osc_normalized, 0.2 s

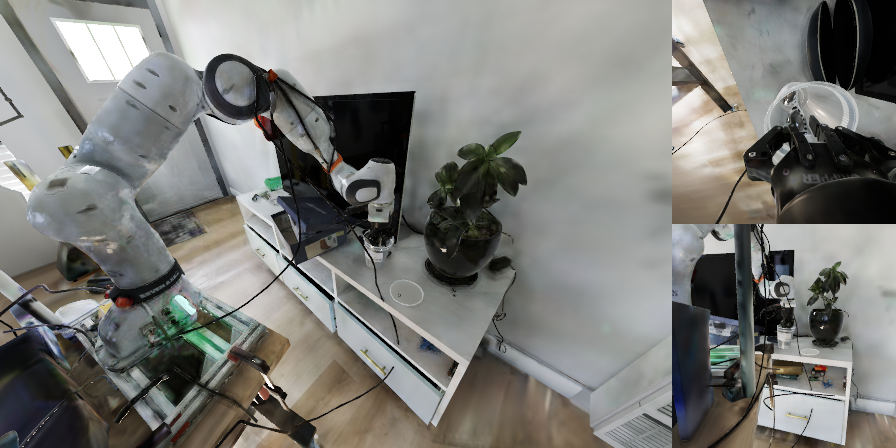R 542 -385 301, 1 -1 -100, 85 -52 1, 30. Camera -94 -587 842, 72 45 -54, 48 -87 -8

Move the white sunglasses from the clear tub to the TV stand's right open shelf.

[-0.004, 0.003, 0.000, 0.000, 0.000, 0.000, 0.29]
